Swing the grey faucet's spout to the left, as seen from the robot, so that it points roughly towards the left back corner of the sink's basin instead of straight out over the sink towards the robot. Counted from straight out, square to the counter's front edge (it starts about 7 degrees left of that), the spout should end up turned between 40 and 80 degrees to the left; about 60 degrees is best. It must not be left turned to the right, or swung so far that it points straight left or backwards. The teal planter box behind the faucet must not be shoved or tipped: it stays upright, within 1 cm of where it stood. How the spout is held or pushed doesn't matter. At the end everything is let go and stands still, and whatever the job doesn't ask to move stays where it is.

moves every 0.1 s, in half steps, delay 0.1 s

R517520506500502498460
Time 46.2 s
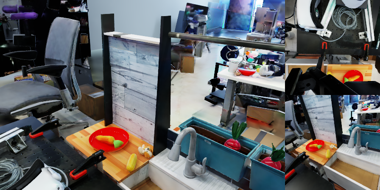C523 R452507363475597495425484564087e364439313

R534538511500504498460
R561570517499508496460
R578584521499510494460
R586592524499510492460
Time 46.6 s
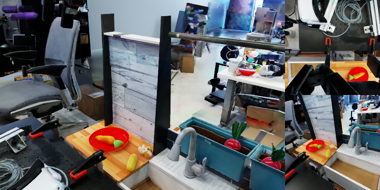C523 R461517366477597496427486567061e369436317

R588592523499510492460
R588590523501510492460
R589590525501510494461
R589590525501510494471
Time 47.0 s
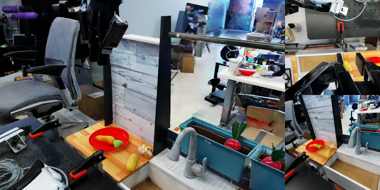C523 R479536370483598497432490572024e385432329

R591590527501510494479
R591590525501510492489
R591590525501510492500
R589590525501510494500
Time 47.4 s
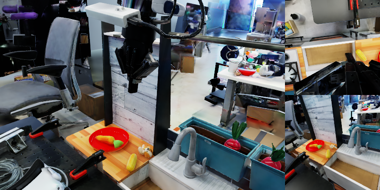C523 R497555375488599498437494577000e404433344

R589590525501510494500
R589590527499510494500
R587592528501510494500
R585594530501510494500
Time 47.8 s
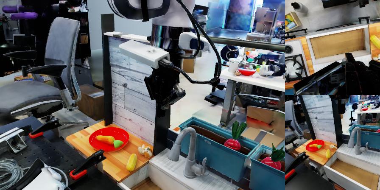C523 R515574380492600498443497582000e423442359

R585594530501510492500
R573588532501508492500
R565584533501508494500
R550570527501506496500
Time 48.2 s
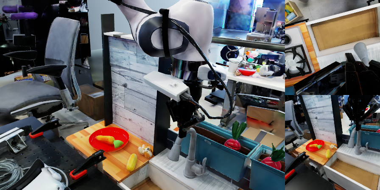C523 R530593386498600499448500586000e438457370

R544560526500504498500
R528542522
R521532517
R509514509
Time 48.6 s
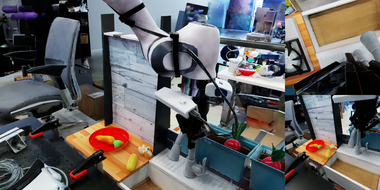C523 R538605390499600498450501587000e445468374

R505504503
hold
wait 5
R496508511502508500500
R491516522502516500500
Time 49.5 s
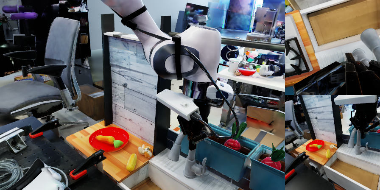C523 R538606391499600499451500587000e446470375

R485520533500518500500
R481518537498520498500
R475506536498522498500
R470500529500522498500
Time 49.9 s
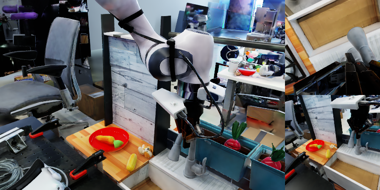C523 R535609398498600500464500593000e445471378

R468498529500522498500
R470500533500522498500
R475500538498522500500
R480500539500522500500
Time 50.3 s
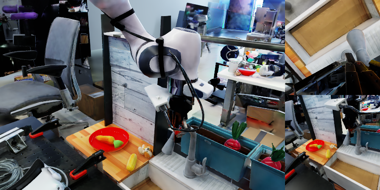C523 R528609405499600500480500598000e441469382

R489498534500518500500
R496500531500516498500
R499490506498508498500
R496482486
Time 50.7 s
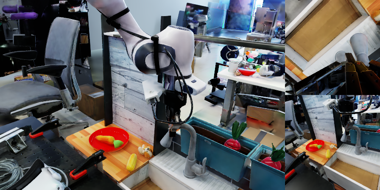C523 R526609412499600500493500600000e439469384

R492454471
R488432471
R482410472500500500540
R479402469498500500540
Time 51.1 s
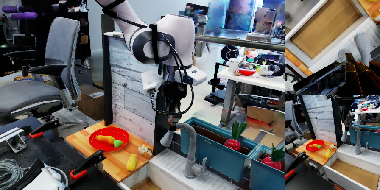C523 R525601408499600500493500600000e436463382

R479408469498500500540
R480418473498500500540
R487460484498500500540
R495490493498500500540
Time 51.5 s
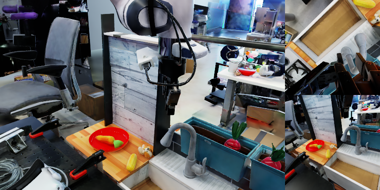C523 R521580403499600501493499600033e427451374

R500508498498500498540
R502504500500500498540
R502500500500500498533
R502500498500500500524
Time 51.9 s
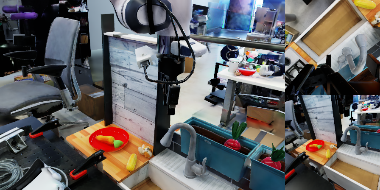C523 R521580402499600500493500600067e426450374

R500500498500500500516
R500502500500500500507
hold
hold
